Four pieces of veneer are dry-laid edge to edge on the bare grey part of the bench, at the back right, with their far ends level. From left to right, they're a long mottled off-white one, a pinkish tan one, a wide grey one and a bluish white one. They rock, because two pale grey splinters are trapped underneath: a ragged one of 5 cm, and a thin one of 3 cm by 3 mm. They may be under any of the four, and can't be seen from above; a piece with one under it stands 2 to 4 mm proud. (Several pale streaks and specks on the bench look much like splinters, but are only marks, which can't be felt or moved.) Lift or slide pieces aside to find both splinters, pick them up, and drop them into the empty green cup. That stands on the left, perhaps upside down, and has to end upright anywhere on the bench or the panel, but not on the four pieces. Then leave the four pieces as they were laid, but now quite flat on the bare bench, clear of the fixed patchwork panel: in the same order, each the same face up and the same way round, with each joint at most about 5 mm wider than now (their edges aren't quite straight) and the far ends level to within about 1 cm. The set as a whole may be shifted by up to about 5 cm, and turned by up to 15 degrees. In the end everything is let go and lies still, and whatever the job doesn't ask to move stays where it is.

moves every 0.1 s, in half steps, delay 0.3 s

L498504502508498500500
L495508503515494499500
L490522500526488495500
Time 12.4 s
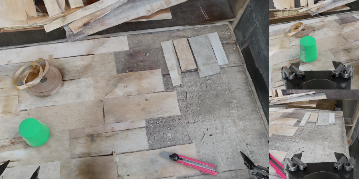C566 R586693289472557577594500534090e594652143 L422694277513559580599501483090e437645130

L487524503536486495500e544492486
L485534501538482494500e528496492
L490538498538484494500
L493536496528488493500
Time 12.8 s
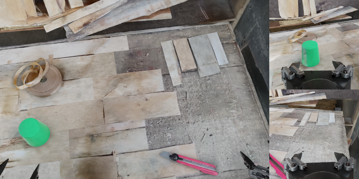C566 R586693289472557577594500534090e594652143 L421694279510544589599503488090e444646129

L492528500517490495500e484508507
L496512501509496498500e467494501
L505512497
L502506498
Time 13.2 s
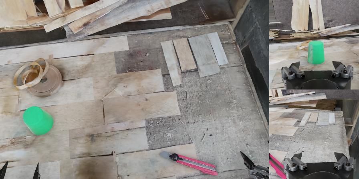C566 R586693289472557577594500534090e594652143 L418698279501520598600501499090e450648129

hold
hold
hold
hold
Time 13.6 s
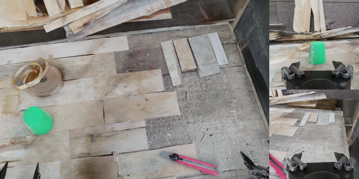C566 R586693289472557577594500534090e594652143 L418700279500518598600500500090e446648130

L501504515
L502506531
L503510554e447526528
L505514566e435534538
L512518572
L510518571
L506514569
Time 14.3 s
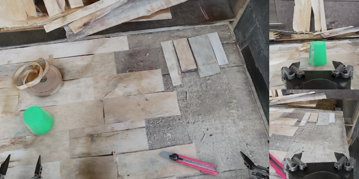C566 R586693289472557577594500534090e594652143 L418702286500518598600500500090e442652134

L505514566e472544549
L502512562e472538549
L502512560
L501510557
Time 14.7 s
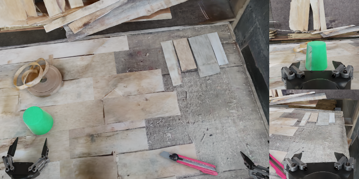C566 R586693289472557577594500534090e594652143 L420705300500519598600500499090e435662143

L501510557
L500508549
L501508543
L501506525
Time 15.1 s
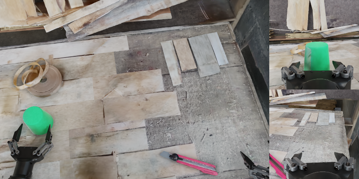C566 R586693289472557577594500534090e594652143 L420708311501519598600500499090e432669152

L500502508
hold
hold
hold
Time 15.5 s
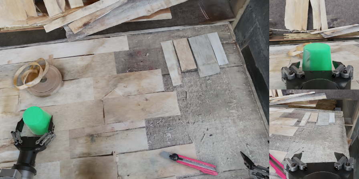C566 R586693289472557577594500534090e594652143 L421709318501518598600500499090e431673158

L498500500500500502460
L498500500500500500460
L500500500500500500460
L500500500500500500460
L500500500500500500460
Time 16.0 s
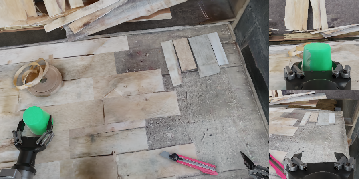C566 R586693289472557577594500534090e594652143 L421709318501518598600501499078e431673158

L500500500500500500460
L504482501
L510464502
L519432506
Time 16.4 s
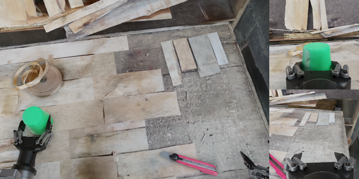C566 R586693289472557577594500534090e594652143 L420709318501518598600500499075e431673158

L527414506
L541420508505506515490
L549436510506512530490
L559464512504520550490
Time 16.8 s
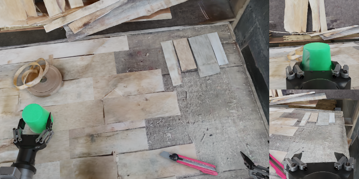C566 R586693289472557577594500534090e594652143 L423702318500520598600500500075e430672157

L561476512505524566490
L567490514504528570490
L572494515504528568490
L572496515508528569490
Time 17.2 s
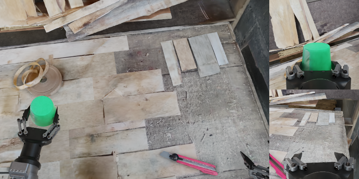C566 R586693289472557577594500534090e594652143 L432691320504518598595529490075e424670158

L575494513510528569490
L573498513513528568490
L575496513513530568490
L571500514513530568490
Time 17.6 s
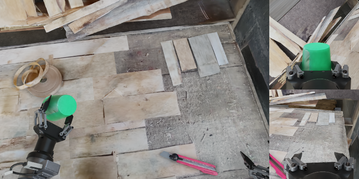C566 R586693289472557577594500534090e594652143 L447690323514519597564573477075e411666165

L571498514515528568490e460492563
L571500514517528569490e471496563
L573502513517530567490
L569500514519530565490
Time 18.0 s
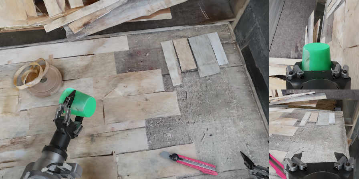C566 R586693289472557577594500534090e594652143 L461690326524519595515596477075e400663177

L569500514523528566490
L569502514523528566490
L571504514521530566490
L568500516525530566490
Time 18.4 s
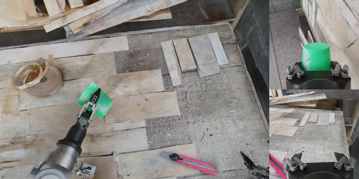C566 R586693289472557577594500534090e594652143 L476691328533520592463592493075e395662190

L566498516528530565490
L567500514528530563490
L566498516530530561490
L563506513531528559490
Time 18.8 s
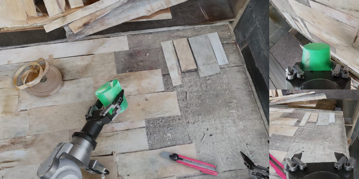C566 R586693289472557577594500534090e594652143 L490692330542523588424562520075e394663203

L557510512529528557490
L549522510518520540490
L545526511512510523490
L541540508504504509490
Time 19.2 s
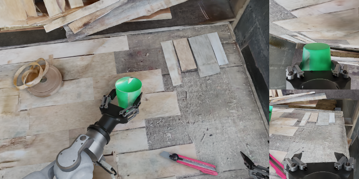C566 R586693289472557577594500534090e594652143 L502694332549525583413517546075e396664214

L533550507
L517542506
L508532502
L499518496
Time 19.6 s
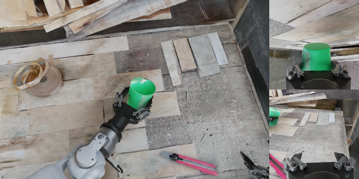C566 R586693289472557577594500534090e594652143 L510700334552526582415500553075e400667220

L496514489
L497508493
L499508496
L501506496
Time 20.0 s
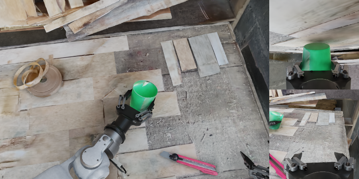C566 R586693289472557577594500534090e594652143 L512705334551526582415500553075e402669220

L501506496
L501508496
L501506496
L501506496
L501506496
L500506498
L500506498
L500504498
L500504498
L500504498
L500504498
L500504498
L500504498
L500504498
L500504498
L500504498500500502516
L500504498500500502516
L500504498500500500514
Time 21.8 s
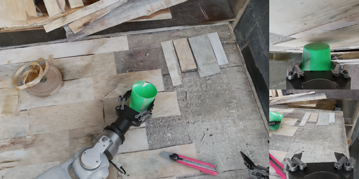C566 R586693289472557577594500534090e594652143 L511705334551526582415500553075e402669220

L496484509503500496505
L496486509
L498488508
L502492502
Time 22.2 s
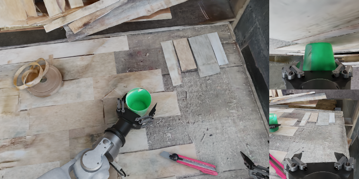C566 R586693289472557577594500534090e594652143 L512708332552528581416501554089e402669220

L502494502
L502496500
hold
hold
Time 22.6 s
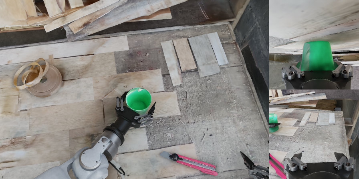C566 R586693289472557577594500534090e594652143 L511707333552527581416500554089e402669220

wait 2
R496496518496500499500 L491494486
R493490533494502499500 L481488472
R480476569491502496500 L463482441
R473472590487504495500e739400631 L453474421
R462486605480500490500e758362706 L446466403
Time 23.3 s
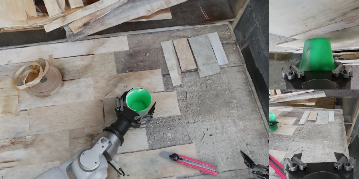C566 R587693291473559576594500533090e600651147 L510705332552526581416501554089e400667218

R462500615473502490500e706370759 L443458399
R468510628472502488500e652352796 L444454397
R476514638472504486500e579160871 L444452397
R491532633477506485500e480136857 L449456402
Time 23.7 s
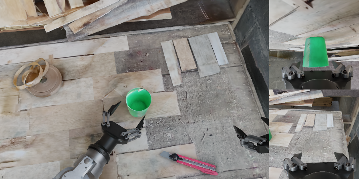C566 R582688308477566571596502529090e633636173 L500699316552526582415501553089e389656208

R503556635473512482500e407212822 L451460408
R497580644475512481500e370330786 L465472432
R473586641480506486500e367440730 L477484450
R476584607483504492500 L489494473
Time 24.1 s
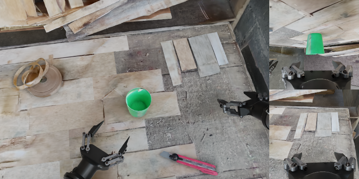C566 R575691329479577560596504528090e648598226 L489689297552526582415500553089e377634200

R492574588485506493500 L496502489
R492552568491504494500 L498504498
R493534552495502497500 L498504498
R501518525 L498504498
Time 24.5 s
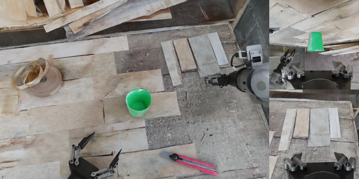C566 R571707353489587548597500523090e626581267 L485686289552526581416501554089e374620199

R502506513 L498504498
hold
hold
hold
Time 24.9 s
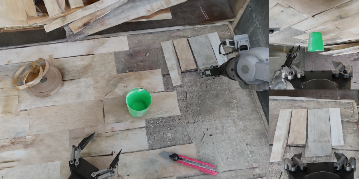C566 R570713361491589545598499522090e618584277 L485686289552526581416501554089e374620199

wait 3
R499508504
R498516510
R499520514
R501520516
R500516510
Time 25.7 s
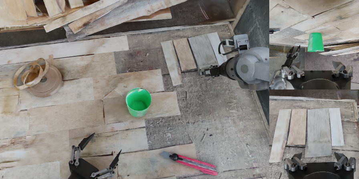C566 R570714362491589545598499522090e617585277 L485686289552526581416501554089e374620199

R501514504
R500510502
R502508502
hold
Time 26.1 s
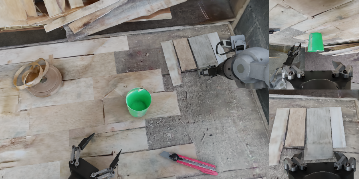C566 R569718364491589545598499521090e616588280 L485686289552526581416501554089e374620199

hold
hold
hold
R500500500500500500476
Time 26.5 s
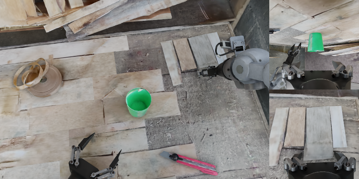C566 R569719364491589545598499521090e615588280 L485686289552526581416501554089e374620199

R500500500500500500476
R502502498500500500482
R505500497500500500486
R503498496500500500486
R503498496498500500486
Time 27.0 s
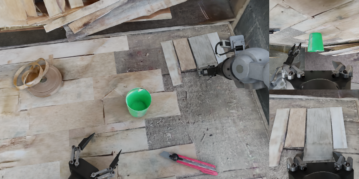C566 R569719364491589545598499522081e615588280 L485686289552526581416501554089e374620199

R501484496
R500468498
R502462482
R504468462
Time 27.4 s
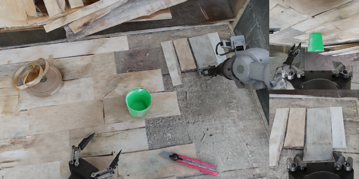C566 R569718364491589545598499522081e616588279 L485686289552526581416501554089e374620199

R505484424
R504494399
R505500376
R504500372e566506426
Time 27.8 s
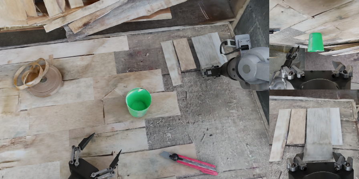C566 R571712359491589545598499521081e620584275 L485686289552526581416501554089e374620199

R502498372e566514420
R500498371
R499498385
R500500398
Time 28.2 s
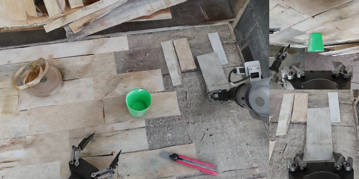C566 R574712336492589545598498521081e631584262 L485686289552526581416501554089e374620199

R497514434
R494530462
R499530484
R500524490
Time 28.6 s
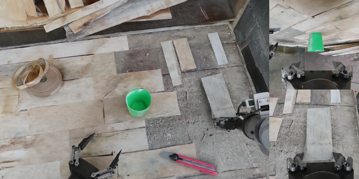C566 R575713316491589545598499521081e640586249 L485686289552526581416501554089e374620199

R500510500
hold
R499498504
hold
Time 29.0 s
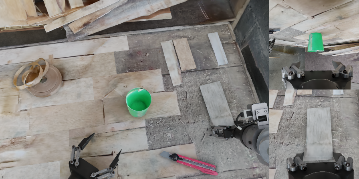C566 R575718312491589544598499522081e640588249 L485686289552526581416501554089e374620199

R500498502502500500514
R500500502502500500510
R500500498500502500508
hold
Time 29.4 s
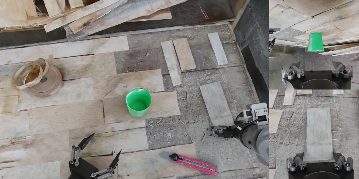C566 R575718312491589545598499522081e640588250 L485686289552526581416501554089e374620199

hold
hold
hold
R498490500
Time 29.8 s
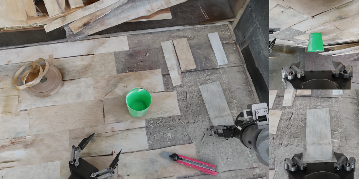C566 R575718313491589545598499521089e640588250 L485686289552526581416501554089e374620199

R500480500
R500474502
R500476500
R500486500
R500494500
hold
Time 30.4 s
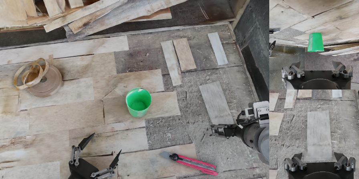C566 R574714313491589545598499521089e641588247 L485686289552526581416501554089e374620199

hold
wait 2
R499496514500494500460
R497490532500490500460
R499480573502482498460
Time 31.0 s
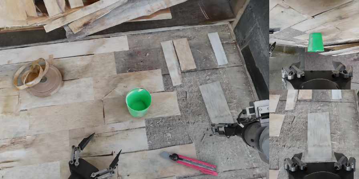C566 R574713313491589545598499521089e642587246 L485686289552526581416501554089e374620199

R493472603502474498460
R496476630502470498465
R496484640504468499478
R501494643505466497492e445498579
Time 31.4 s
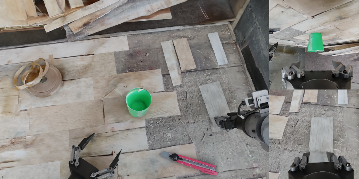C566 R572711320486589542595500532042e639585250 L485686289552526581416501554089e374620199

R500502641503466496500
R499506643502468498500
R497512642502466498500
R501514633503470496500
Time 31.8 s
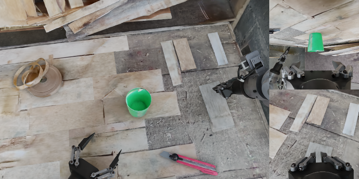C566 R569709345475589538584500555014e628582264 L485686289552526581416501554089e374620199

R503514623503474496500
R503510593502480498500
R508508569502488498500
R507504536
